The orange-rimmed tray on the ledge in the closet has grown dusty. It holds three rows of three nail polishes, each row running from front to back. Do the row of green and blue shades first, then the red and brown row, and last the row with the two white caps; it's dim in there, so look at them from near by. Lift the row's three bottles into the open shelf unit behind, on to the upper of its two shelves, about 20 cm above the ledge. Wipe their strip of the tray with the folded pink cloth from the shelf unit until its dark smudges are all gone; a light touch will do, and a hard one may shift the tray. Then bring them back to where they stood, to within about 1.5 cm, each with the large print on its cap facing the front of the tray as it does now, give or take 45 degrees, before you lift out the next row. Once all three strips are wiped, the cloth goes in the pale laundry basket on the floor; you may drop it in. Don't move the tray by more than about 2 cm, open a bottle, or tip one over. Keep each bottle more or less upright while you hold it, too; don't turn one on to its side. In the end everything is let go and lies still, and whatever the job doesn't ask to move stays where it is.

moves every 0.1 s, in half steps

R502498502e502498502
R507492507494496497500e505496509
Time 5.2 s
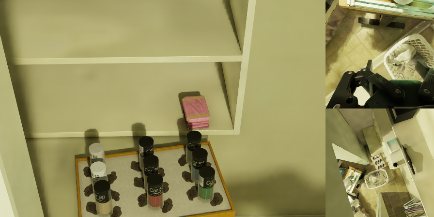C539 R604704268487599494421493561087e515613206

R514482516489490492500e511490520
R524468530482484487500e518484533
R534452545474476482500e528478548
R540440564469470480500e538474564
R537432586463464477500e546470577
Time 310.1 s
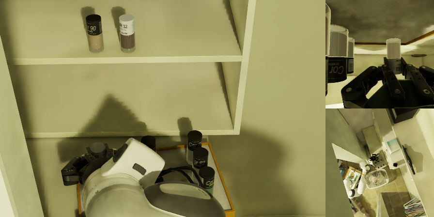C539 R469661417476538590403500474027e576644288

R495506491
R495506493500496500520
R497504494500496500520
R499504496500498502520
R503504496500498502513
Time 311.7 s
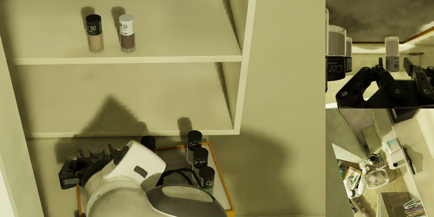C539 R468659415473536589404499472047e578645288

R508420485
R519396493497502495500
R532380504495504493500
R550380531493504491500
R560384551493504491500
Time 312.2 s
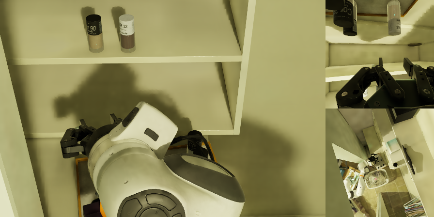C539 R472639414471536589405497470047e578642285

R567392568493504491500
R568398576491504491500
R561402583491502491500
R555402586489502492500
R531428581491500495500
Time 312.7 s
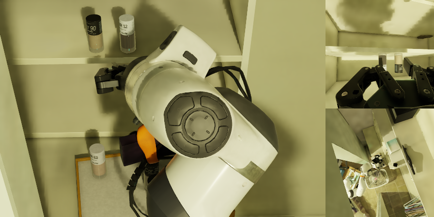C539 R486619427474538588404499472047e574641288

R512454570491500495500
R498482560492500497500
R493498552490500497500
R496506546490500497500
R497508536490498497500
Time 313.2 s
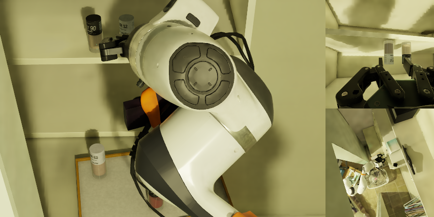C539 R487613435474539588404499472047e565643293

R498508530492498497500
R496510528492500497500
R494514527492500497500
R492516529492500497500
R493516523493498495500
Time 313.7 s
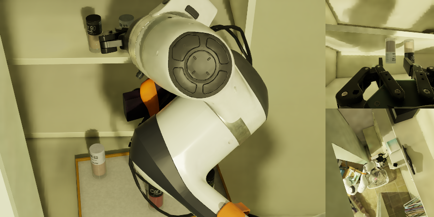C539 R486612439474539588404499472047e561644295

R495516520493498495500
R498514514492500497500
R499516510492500497500
R499516508492500497500
R497518508493500495500
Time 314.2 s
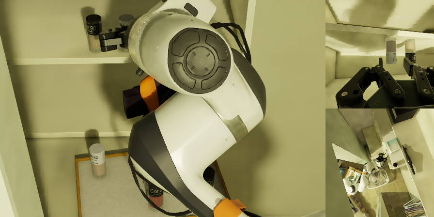C539 R486613440474540588404499472047e559644296

R497514508492500497500
R497508504
hold
hold
hold
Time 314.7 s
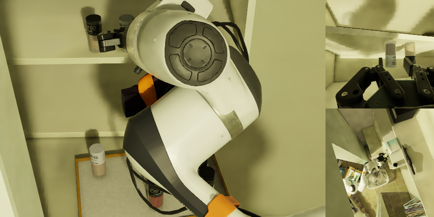C539 R485614441474542587404499471047e556644297

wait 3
R497500510
R493502521
R487504539
R481504552
R479506552
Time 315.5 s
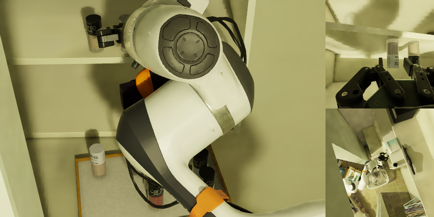C539 R484614445475542587404501472047e551645299

R481508550
R487512537
R494516527
R498518518
R500520514
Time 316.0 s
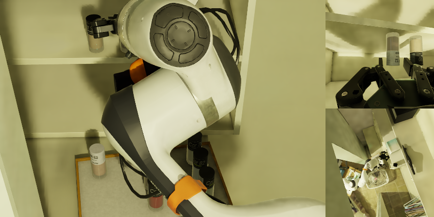C539 R483613449475542587404501473047e541647301

R498522512
R495522509
R493520509498496502460
R493514505500498502460
R496504501500498500460
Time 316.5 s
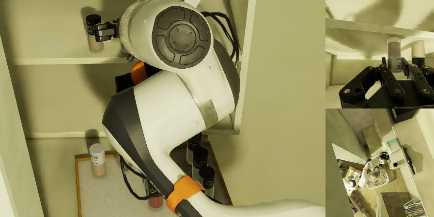C539 R483616451475543587404500472031e540648301

R498496500502498500466
R498492498502498500473
R500494500502500500473
R502496500502500500473
hold
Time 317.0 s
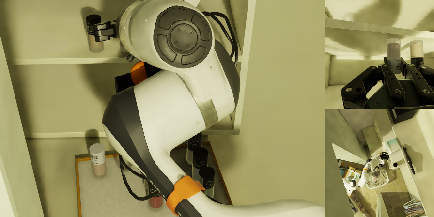C539 R482616451474543586404500471027e540648301

hold
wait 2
R503484494
R504472488
R510454469
R517442452
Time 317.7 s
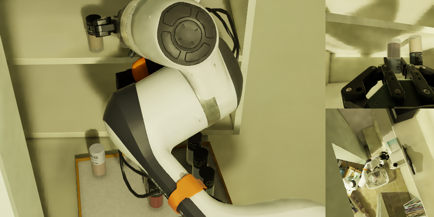C539 R482613450473542587405499470027e541648301

R524454427
R529474405497504495490
R528498399494504497490
R521524392492506497490
R513542389490504497490
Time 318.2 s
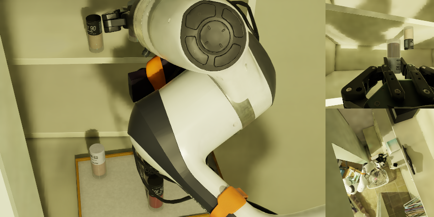C539 R488603436472538588405500469027e559642294

R505552390490504497490
R490564394490504499490
R478572398490504499490
R469576405492504499490
R462580412492504499490
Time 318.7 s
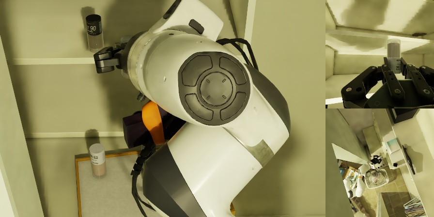C539 R484610419470541586406500467027e574640286

R461578420496504499490
R462576426498506500490
R461578432
R462580436498504500490
R466578443
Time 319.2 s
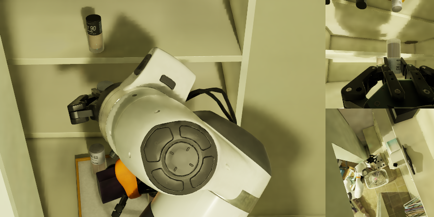C539 R475623407469542585406501465027e580639281

R474586456
R480592467
R485590476500506502490
R491598491
R496598499
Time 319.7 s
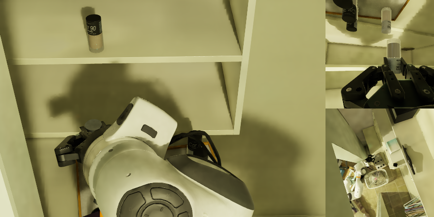C539 R471637402470543585406502466027e582640280

R499590504
R501580506
R501568504499504506490
R502558502499502506490
R502550502
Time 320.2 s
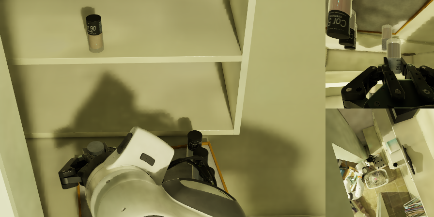C539 R470649403470542586406502466027e583641281

R502544500
R502534500499504506490
R500532498499504506490
R498530498
R498532498
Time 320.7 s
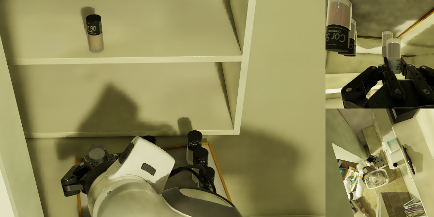C539 R470653404470542586406502466027e584643281

R498534500
R500530500
R498524500
R498518498
R498514498
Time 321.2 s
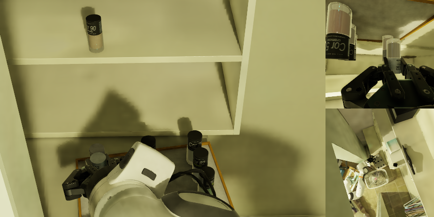C539 R471656404470542586406502467027e584643281

R498514498
R498514498
R498512498
R500508498
hold
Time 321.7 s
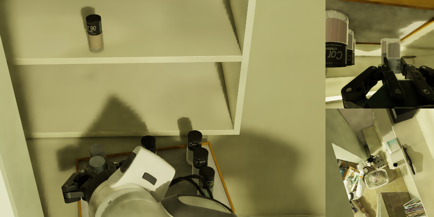C539 R470658404470542585406499467027e584643282

hold
hold
R504498501
hold
hold
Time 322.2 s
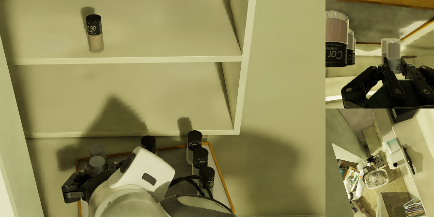C539 R470657404470542586405499467027e584642281

hold
hold
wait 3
R498510500
R498518500
R498524500
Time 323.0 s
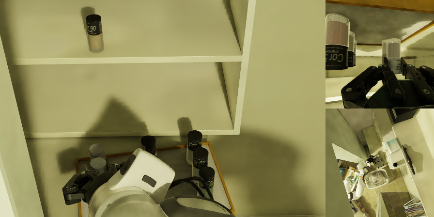C539 R470659404471542586405500468027e584642281

R500524500
R498516500
R498508500
hold
hold
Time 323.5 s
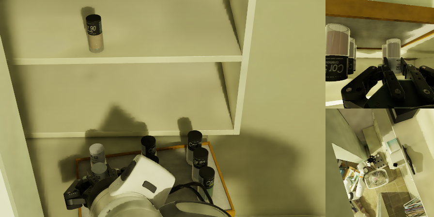C539 R471661404471542586405500468027e584642281

R498500500500498500520
R498500500500498500520
R498500500500498500520
R498500500500498500513
hold
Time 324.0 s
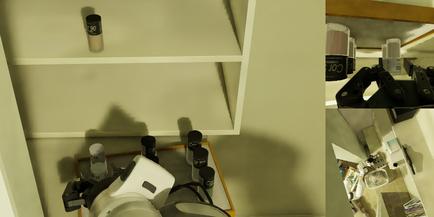C539 R470661404471542586405500468047e584642281

hold
hold
hold
hold
hold
hold
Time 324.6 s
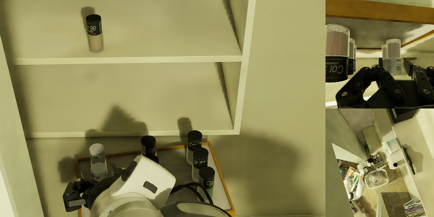C539 R470662404470542586405499468047e584643281

hold
R501484496
R501468494
R504436488
R510412485
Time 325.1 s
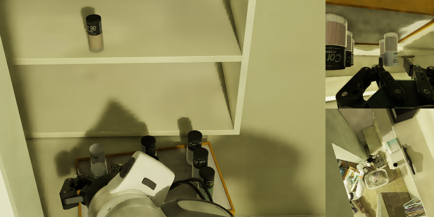C539 R469656402468541586406499465047e584642281

R518386502498504500500
R521372521500508498500
R520378557502510498500
R516386587505510497500
R509394608505512497500
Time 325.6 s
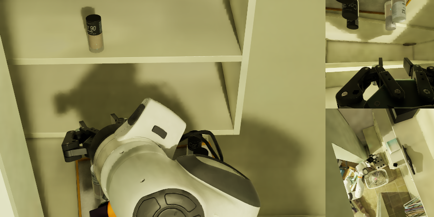C539 R472636406467537587406499465047e583641281

R506398618504512499500
R503400624504512499500
R503398628504512499500
R499420611502510498500
R498444591500508498500
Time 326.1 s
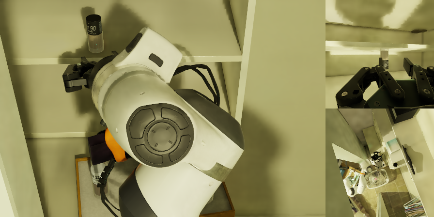C539 R472618428470531590405500469047e567642292

R497466568498508500500
R499480554496506499500
R502488545496504499500
R501494535494504499500
R500500528494504499500
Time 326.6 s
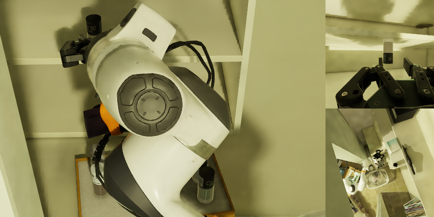C539 R471613436472530591405501470047e558644296

R498504526494502499500
R498506526494502499500
R498506528494502499500
R497506524492502501500
R498506518492502501500
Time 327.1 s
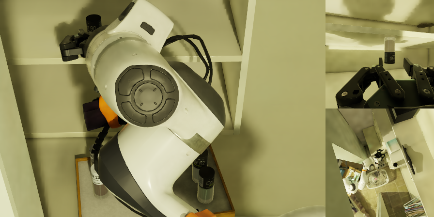C539 R471613440472530591404501470047e554645298

R498506512494502501500
R501508510494502499500
R503510508494502499500
R503508506494502499500
R502504502
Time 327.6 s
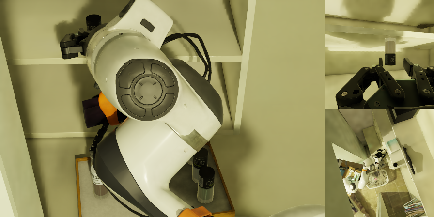C539 R471614441472531591404500471047e552646299

hold
hold
hold
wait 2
R499500510
R497502520
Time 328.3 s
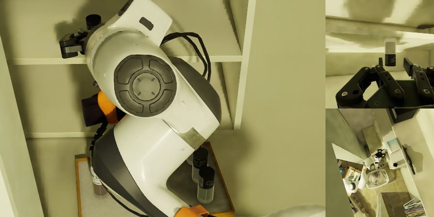C539 R471614442473533591404500471047e550646299

R491504537
R485506550
R483508552
R481512550
R487516539
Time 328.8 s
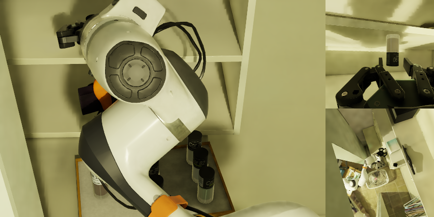C539 R469613448474532591404502472047e540648301

R492516527
R498516518
R500516514
R501518510
R497518508
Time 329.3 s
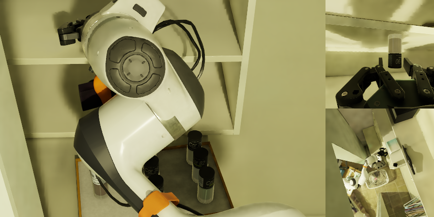C539 R469614450474533591404501472047e536650302

R493512505500498502460
R494504501500498502460
R494496499502498500460
R496494497502498500466
R500494498502500500473
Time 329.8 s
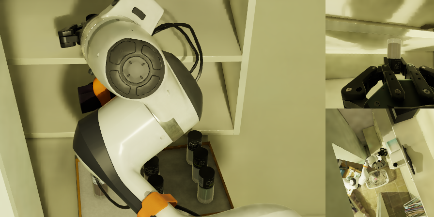C539 R468616451473533590404500471027e535650302

R500496500502500500473
R502496500502500500473
hold
hold
hold
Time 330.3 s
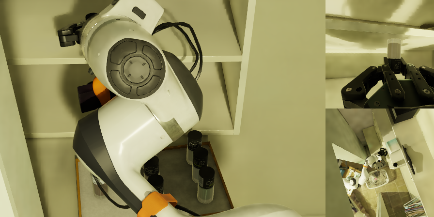C539 R468615451473533590404500471027e536650302

hold
R505486495
R506472489
R511456467
R518444446
R525456421
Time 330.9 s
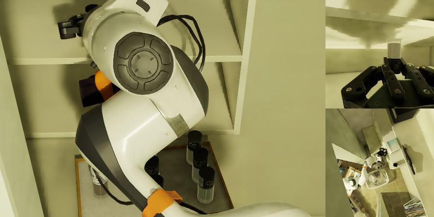C539 R469608447470530591405499469027e539648301

R532476403497504495490
R533502395492506497490
R529528389490506497490
R524546386488506496490
R522556384489506494490
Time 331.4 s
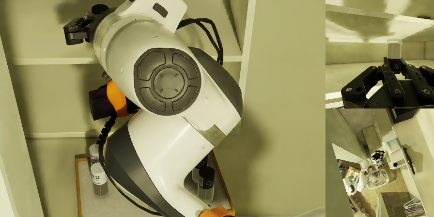C539 R474602431469528591405500468027e559642294

R516554413489506494490
R511562417488506496490
R508568416488504496490
R505572406490504499490
R508560426492504499490
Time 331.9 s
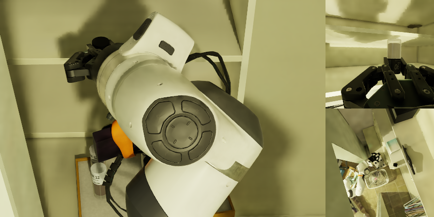C539 R474609417467530590406501465027e573639286

R508562426492504499490
R504566426494502499490
R502570415
R501558434
R503562434498500502490
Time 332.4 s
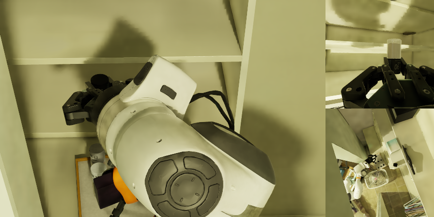C539 R474617404466532588407501464027e582638278

R501566434498498502490
R500574425
R501588434497498504490
R500598441
R500598456495500503490
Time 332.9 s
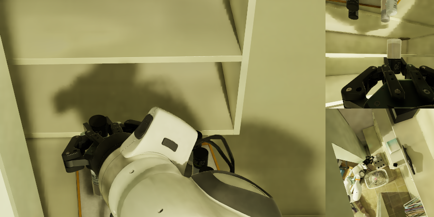C539 R474629394463532588408502461027e589640273

R500602474
R499604490
R498598500e516522504
R500590502e511520508
R498576502
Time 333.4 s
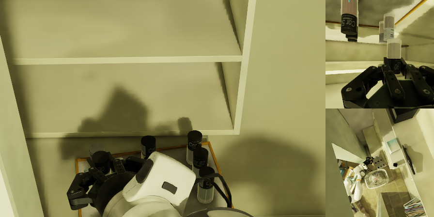C539 R474644392463532587408503460027e593643273

R495564503
R494554503
R494546503
R494536501
R496532501
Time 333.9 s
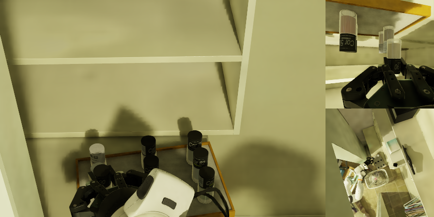C539 R473652393463532587408502460027e594646274

R496532501
R497532504
R495534503
R496532501
R496526501
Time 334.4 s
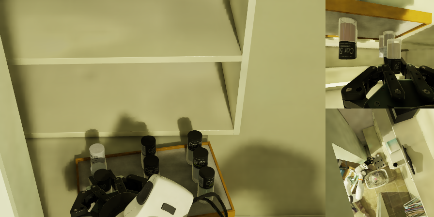C539 R473654393463532587408502460027e594647275

R496520499
R498518500
R498516500
R498516500
R498514500
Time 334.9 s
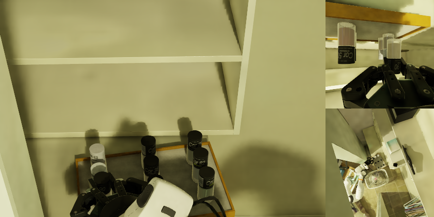C539 R473656393463533587408500461027e594647275

R498508500
hold
hold
hold
hold
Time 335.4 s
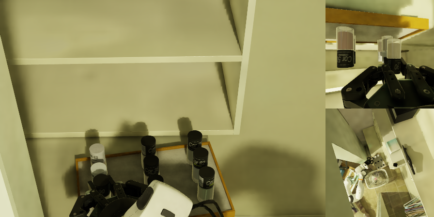C539 R472657393463533587408499461027e594647275

hold
hold
R504500503
R504500503
R506498503
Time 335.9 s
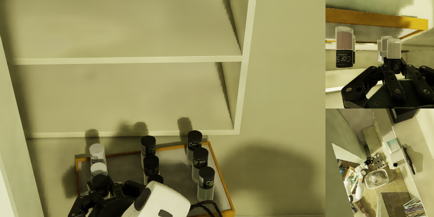C539 R472657393464533587408500461027e593646275

R506498503
R504498503
hold
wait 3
R500508500
R500518500
